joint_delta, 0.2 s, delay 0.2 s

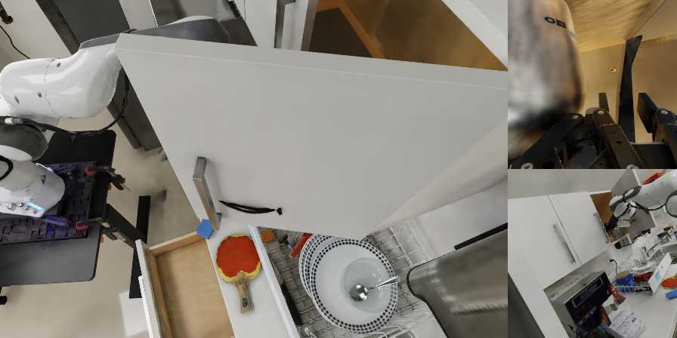R joints -10 41 2 -47 48 143 -43, 920 -82 602, 87 33 -37, -27 94 22, 34. Camera 706 -511 1120, 4 45 -89, 100 -8 0

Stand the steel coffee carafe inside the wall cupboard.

R479367513311555544427499
